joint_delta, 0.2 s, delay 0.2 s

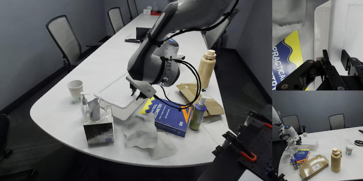R joints 15 47 6 -113 53 188 34, 638 158 117, 40 12 -91, 86 29 42, 29. Camera 142 573 606, 63 -53 -57, -63 -77 2

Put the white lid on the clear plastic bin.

R533493473493511480520472
